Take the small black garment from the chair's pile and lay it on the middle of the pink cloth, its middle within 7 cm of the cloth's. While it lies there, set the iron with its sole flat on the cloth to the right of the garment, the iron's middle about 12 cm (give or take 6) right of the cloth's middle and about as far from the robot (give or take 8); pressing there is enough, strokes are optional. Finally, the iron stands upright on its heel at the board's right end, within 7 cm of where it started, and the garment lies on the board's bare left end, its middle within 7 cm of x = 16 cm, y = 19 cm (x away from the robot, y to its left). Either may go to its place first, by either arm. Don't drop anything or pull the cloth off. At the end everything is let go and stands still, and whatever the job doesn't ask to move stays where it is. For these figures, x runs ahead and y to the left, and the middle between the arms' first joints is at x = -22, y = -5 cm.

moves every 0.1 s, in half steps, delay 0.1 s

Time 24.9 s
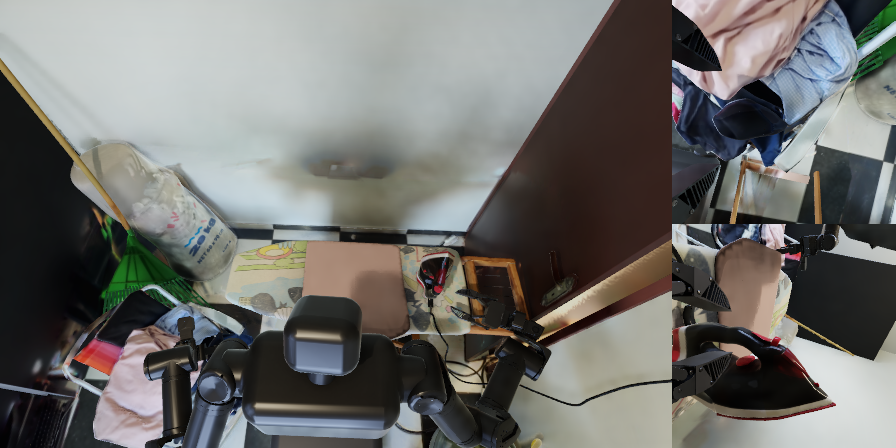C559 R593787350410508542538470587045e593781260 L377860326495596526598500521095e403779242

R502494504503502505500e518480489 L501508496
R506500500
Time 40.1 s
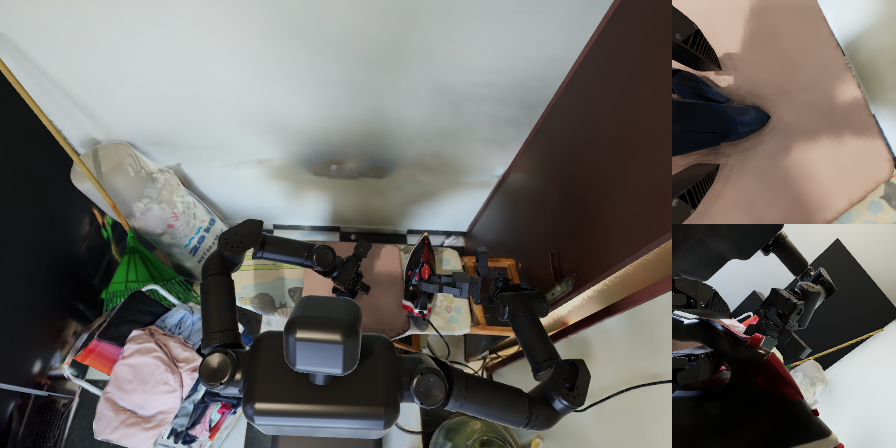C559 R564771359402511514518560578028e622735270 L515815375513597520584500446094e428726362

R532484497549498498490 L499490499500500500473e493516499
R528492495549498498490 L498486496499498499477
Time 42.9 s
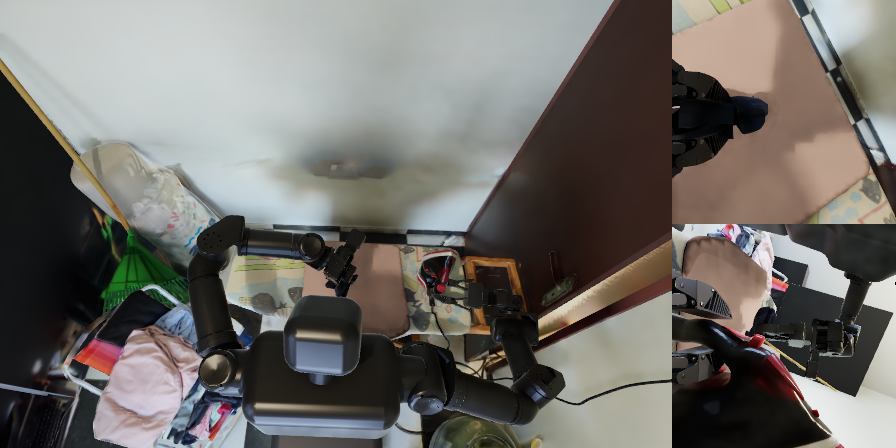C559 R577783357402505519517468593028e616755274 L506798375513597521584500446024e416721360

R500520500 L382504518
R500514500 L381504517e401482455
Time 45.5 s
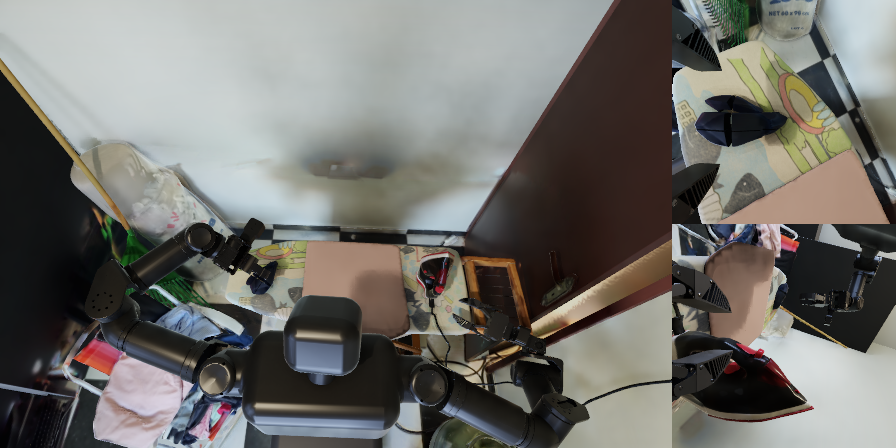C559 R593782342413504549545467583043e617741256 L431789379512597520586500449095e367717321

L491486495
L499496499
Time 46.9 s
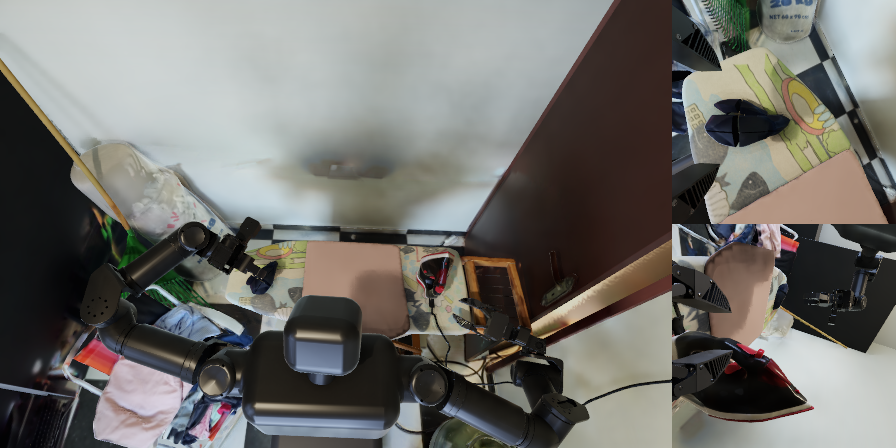C559 R593782342413504549545467583043e617741256 L430786378512597521586501449095e366717319

hold
hold
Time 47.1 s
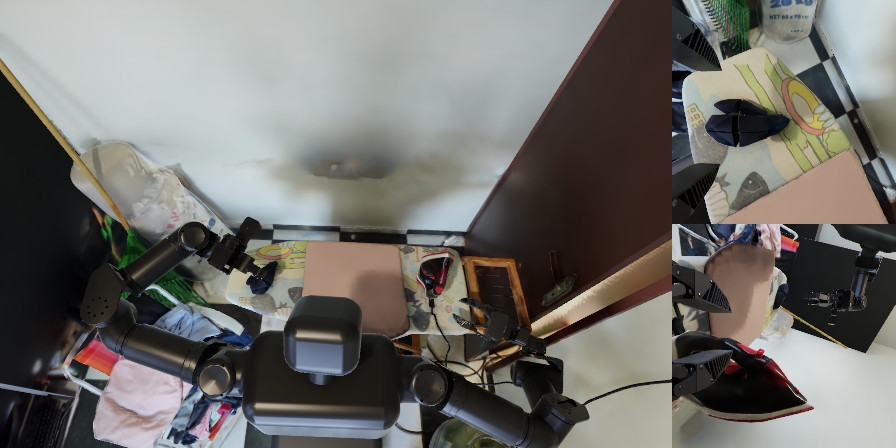C559 R593782342413504549545467583043e617741256 L430786378512597521586501449095e366717319

done
